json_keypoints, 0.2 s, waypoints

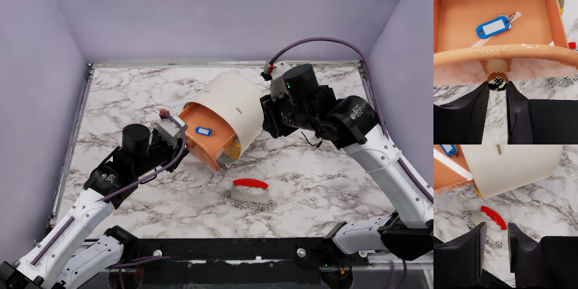R 260 -98 328, 61 41 -68, 55 -83 -1, 26. L 245 128 224, 66 -63 -42, -69 -73 0, 22. Camera -164 38 965, 49 0 -87, -1 -100 0
{"right": {"points": [187.6, -146.9, 409.6, 247.7, -78.7, 327.9, 273.2, -117.1, 327.6]}, "left": {"points": [166.1, 203.1, 273.6, 230.9, 112.8, 223.8, 259.5, 143.0, 223.7]}}

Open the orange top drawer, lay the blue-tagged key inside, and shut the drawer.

{"right": {"points": [192.8, -177.5, 398.0, 257.9, -116.2, 314.6, 280.0, -156.9, 314.8]}, "left": {"points": [178.5, 192.7, 269.1, 250.9, 110.6, 218.8, 264.6, 125.1, 218.8]}}
